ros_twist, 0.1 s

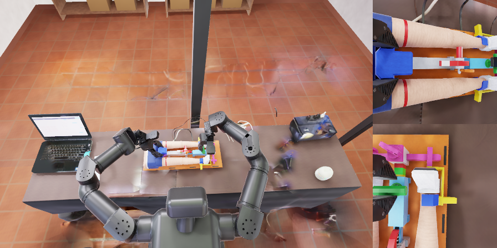R 497 -145 101, 0 1 -100, -3 100 1, 27. L 493 145 101, 1 -50 -87, -100 0 -1, 52. Camera -82 -1 1339, 53 -2 -84, -4 -100 0

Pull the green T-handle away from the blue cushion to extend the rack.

right_twist: {linear: {x: 0.000, y: -0.018, z: 0.001}, angular: {x: 0.02, y: 0.01, z: 0.01}}
right_gripper: {position: 0.026}
left_twist: {linear: {x: 0.000, y: 0.000, z: 0.000}, angular: {x: 0.00, y: 0.00, z: 0.00}}
left_gripper: {position: 0.041}
